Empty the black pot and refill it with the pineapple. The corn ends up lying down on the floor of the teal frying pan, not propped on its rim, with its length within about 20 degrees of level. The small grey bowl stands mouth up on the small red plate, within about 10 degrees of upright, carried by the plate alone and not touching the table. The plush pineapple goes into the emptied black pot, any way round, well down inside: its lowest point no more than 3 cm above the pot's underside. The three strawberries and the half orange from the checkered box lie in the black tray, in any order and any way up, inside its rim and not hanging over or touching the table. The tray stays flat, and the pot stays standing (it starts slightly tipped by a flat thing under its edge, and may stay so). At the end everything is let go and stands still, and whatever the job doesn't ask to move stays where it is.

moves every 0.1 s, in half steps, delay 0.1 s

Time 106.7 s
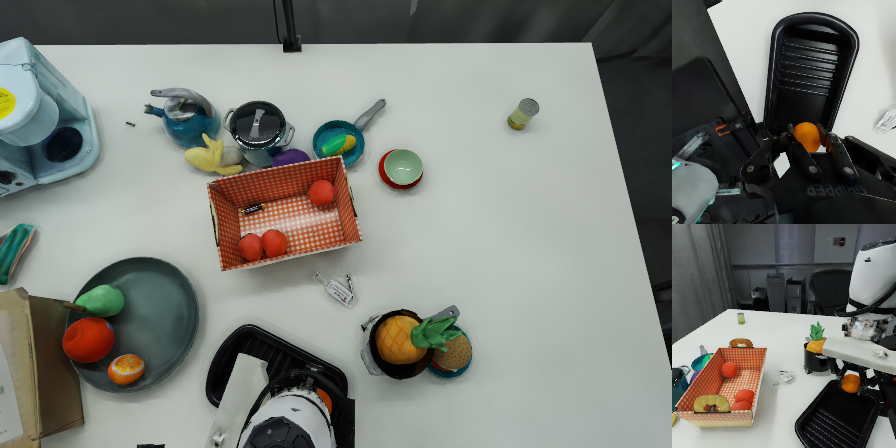C573 R487682226499600500530500596045e511529154

R496542533
R494524534
R491510536502496499514
R489502537502496499513
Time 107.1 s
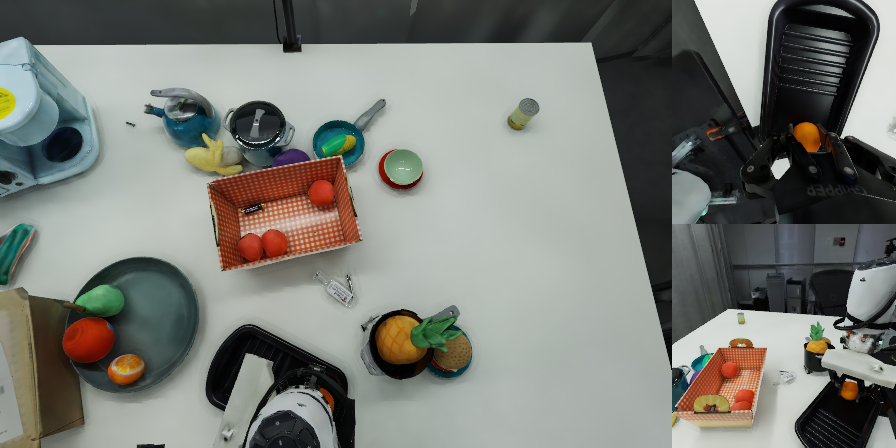C573 R488688226500600499530501596045e507531161

R490500534502496499513
R490500534502496499506
R491502528
R497504518
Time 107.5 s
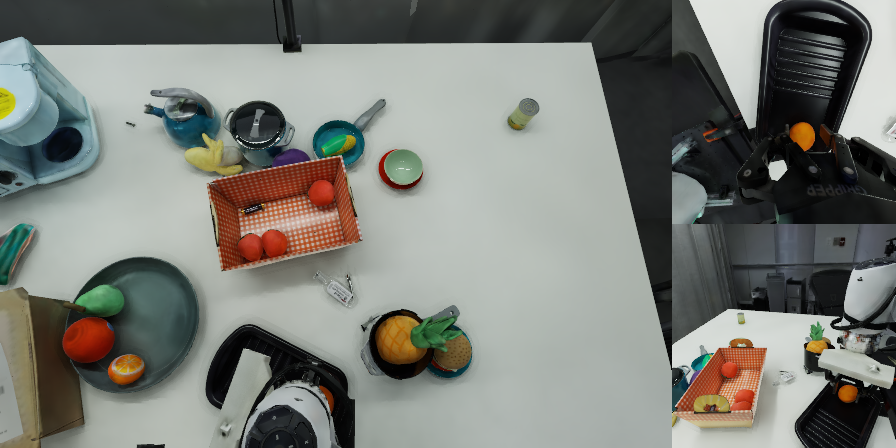C573 R487688228500600501529500596058e506532162

R500504507
hold
R502500496
R502496496
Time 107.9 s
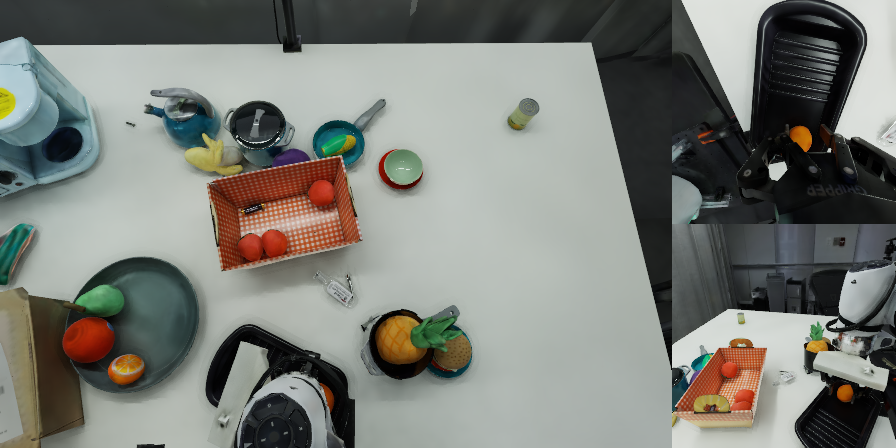C573 R487689231500600500528499596058e504532164

R502496496
R502496496
R502496496
R502496496
R502496496
R502496496
R501496497
R502494499
R502496499
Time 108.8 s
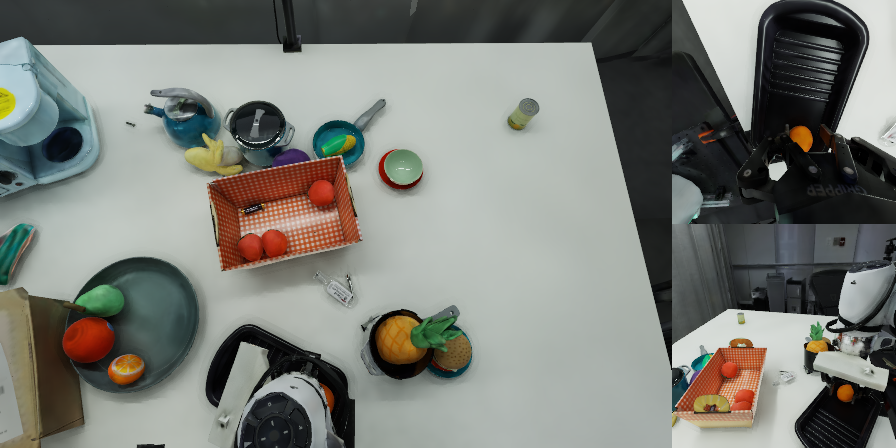C573 R487689230500600500528500596058e504532164

R502496499
hold
hold
hold
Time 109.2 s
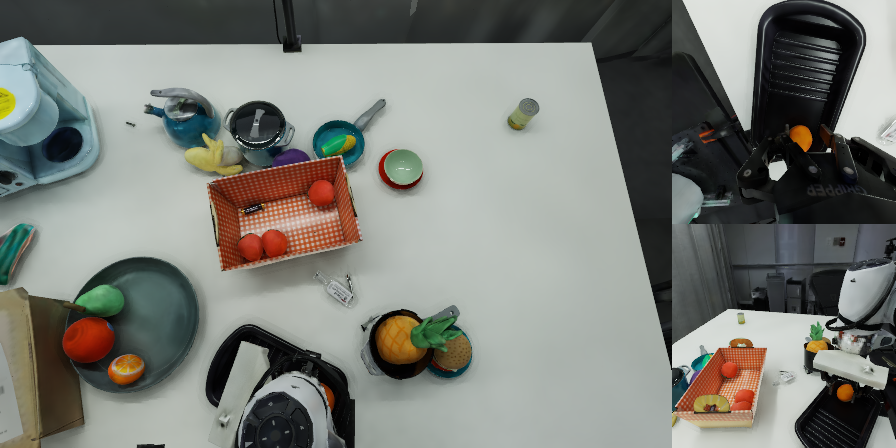C573 R487688230500600500528500596058e505532163

hold
R500476496
R499450498
R499412503500498500500
R500380507502496499500
R494366538502484496500
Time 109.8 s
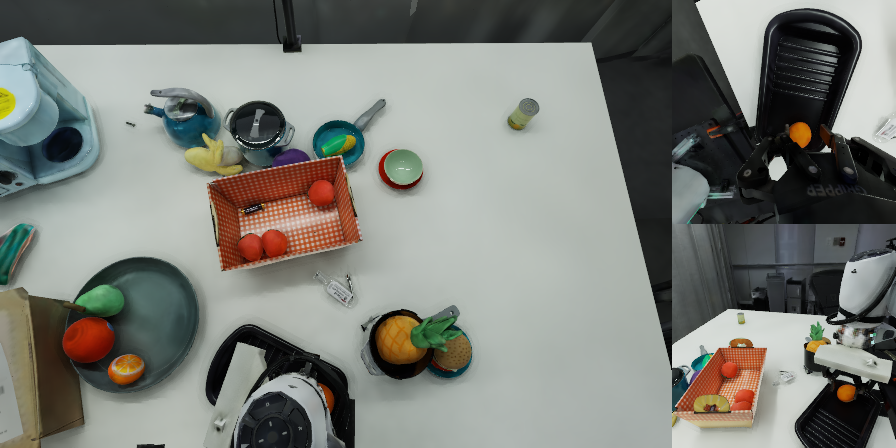C573 R486683230500600498526502596058e508531158

R488362567500470493500
R477392611497452490500
R468426644495438487500
R462472670490428483509
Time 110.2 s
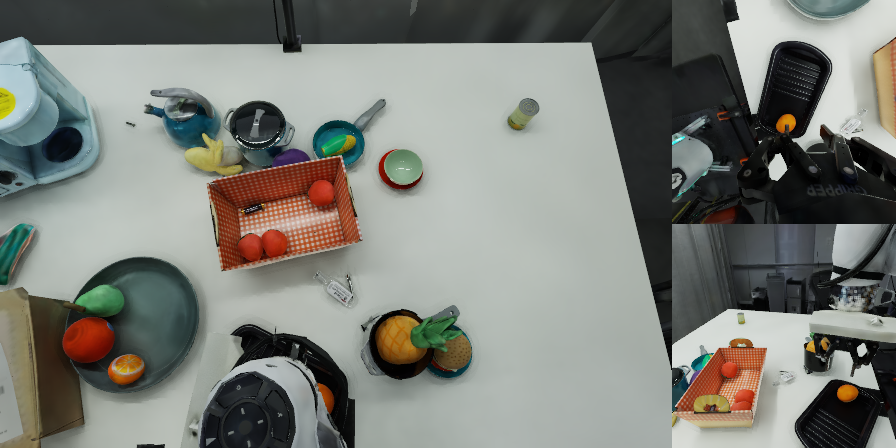C573 R484662238500600499511501599058e514529148

R454508684486424480509
R448542692483422480507
R444560699482424481500
R443572700478420483500
